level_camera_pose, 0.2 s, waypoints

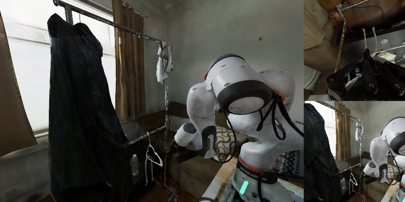R 138 535 671, -19 85 48, -92 2 -40, 6. Camera 862, 0 19 98, 100 0 0
R535634418481585548408502460006

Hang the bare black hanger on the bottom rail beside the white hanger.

R535637416480585548408500461000
